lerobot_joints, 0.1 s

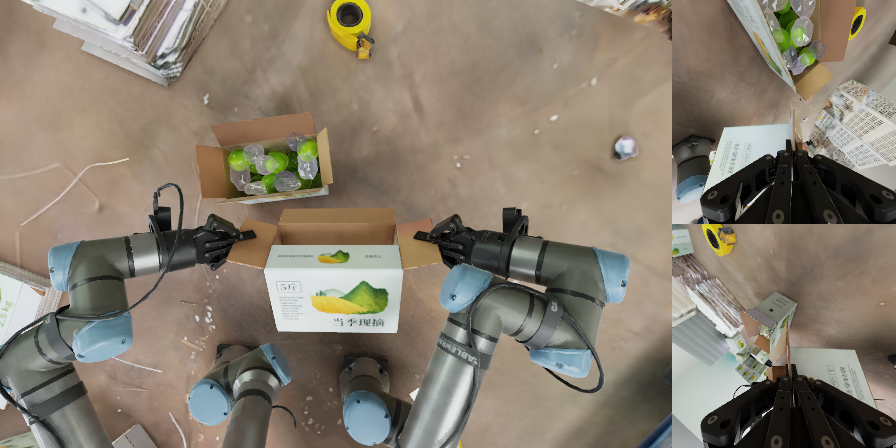R joints -109 -93 -92 -101 143 27, 465 -275 389, 11 80 -59, -78 -30 -55, 3. L joints -58 -75 -105 -113 40 -19, 441 77 389, 21 -77 -60, 81 -20 54, 3. Camera 484 -145 1108, -1 6 -100, 7 -100 -6
{"right_j1.pos": -108.8, "right_j2.pos": -92.6, "right_j3.pos": -92.1, "right_j4.pos": -101.2, "right_j5.pos": 143.4, "right_j6.pos": 27.5, "right_grip.pos": 4, "left_j1.pos": -58.1, "left_j2.pos": -75.1, "left_j3.pos": -105.3, "left_j4.pos": -112.6, "left_j5.pos": 40.3, "left_j6.pos": -19.0, "left_grip.pos": 3}

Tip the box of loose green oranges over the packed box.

{"right_j1.pos": -115.9, "right_j2.pos": -93.5, "right_j3.pos": -89.5, "right_j4.pos": -104.6, "right_j5.pos": 141.6, "right_j6.pos": 16.9, "right_grip.pos": 0, "left_j1.pos": -67.5, "left_j2.pos": -74.6, "left_j3.pos": -107.1, "left_j4.pos": -101.2, "left_j5.pos": 38.6, "left_j6.pos": -23.8, "left_grip.pos": 0}
